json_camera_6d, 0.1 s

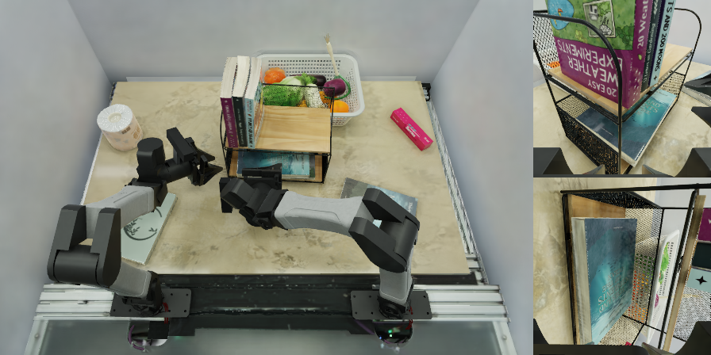R 36 -9 959, 7 -52 85, -1 -85 -52, 51. L -144 -36 984, 80 -34 49, 56 71 -43, 41. Camera 959, 0 -49 -87
{"right": {"position": [0.036, -0.009, 0.959], "rotation": [-0.998, -0.022, 0.063, -0.014, -0.854, -0.519], "gripper": 0.051}, "left": {"position": [-0.144, -0.036, 0.984], "rotation": [0.200, -0.619, -0.760, 0.564, 0.707, -0.427], "gripper": 0.041}}

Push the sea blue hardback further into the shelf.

{"right": {"position": [0.024, 0.001, 0.942], "rotation": [-1.000, -0.027, 0.016, 0.015, -0.855, -0.519], "gripper": 0.050}, "left": {"position": [-0.167, -0.027, 0.968], "rotation": [0.192, -0.599, -0.777, 0.562, 0.716, -0.413], "gripper": 0.040}}
